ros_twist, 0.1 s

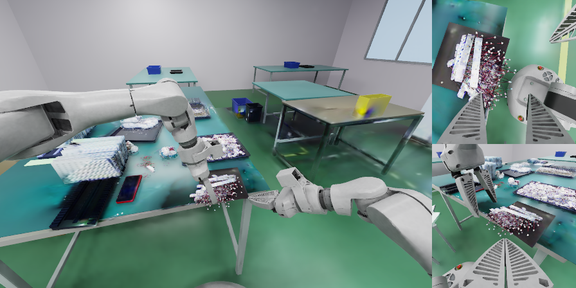R 334 -106 106, 51 64 -58, 78 -63 0, 0. L 379 51 101, 10 -24 -97, -92 -39 0, 88. Base. Camera -115 26 598, 87 0 -50, 0 -100 0

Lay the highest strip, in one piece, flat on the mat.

right_twist: {linear: {x: 0.000, y: 0.000, z: 0.000}, angular: {x: 0.00, y: 0.00, z: 0.00}}
right_gripper: {position: 0.000}
left_twist: {linear: {x: 0.000, y: 0.000, z: 0.000}, angular: {x: 0.00, y: 0.00, z: 0.00}}
left_gripper: {position: 0.090}
cmd_vel: {linear: {x: 0.048, y: 0.004}, angular: {z: -0.03}}
